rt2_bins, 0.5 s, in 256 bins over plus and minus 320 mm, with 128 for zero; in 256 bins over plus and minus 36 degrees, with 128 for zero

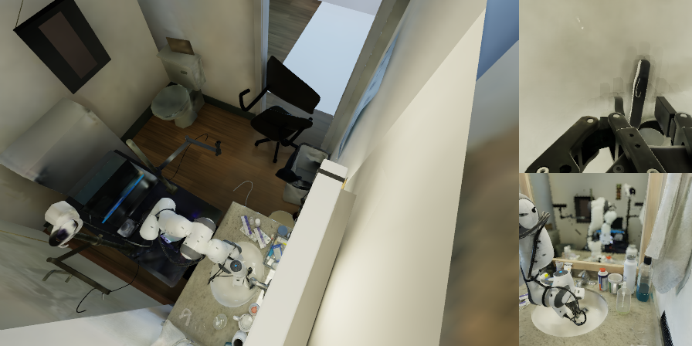R 562 -2 -119, 16 -4 -99, 45 89 4, 36. Camera 703 -46 1782, -22 38 -90, 87 50 0

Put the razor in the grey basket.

0 128 128 124 128 128 128 149
